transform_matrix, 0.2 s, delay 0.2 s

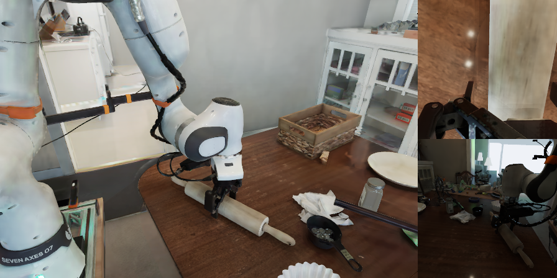R 450 56 14, 0 1 -100, 85 53 0, 89. Camera 223 -483 573, 28 83 -48, 95 -32 -1
matrix: -0.525 0.851 -0.005 0.450 0.851 0.525 0.009 0.056 0.010 0.000 -1.000 0.014; gripper: 0.089

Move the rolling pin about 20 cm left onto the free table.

matrix: -0.526 0.851 -0.001 0.450 0.851 0.526 -0.002 0.055 -0.001 -0.001 -1.000 0.014; gripper: 0.048
